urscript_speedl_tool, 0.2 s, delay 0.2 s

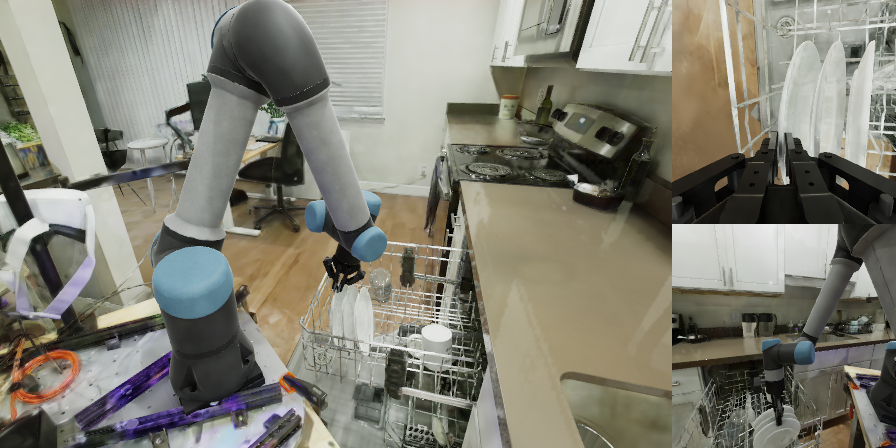R 4 591 783, -26 96 5, 92 26 -28, 6. Camera 463, 0 44 90, 100 0 0

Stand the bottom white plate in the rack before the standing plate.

speedl(in_tool([0.004, -0.001, -0.002, 0.01, 0.01, -0.01]), a=5)
rq_move(249)
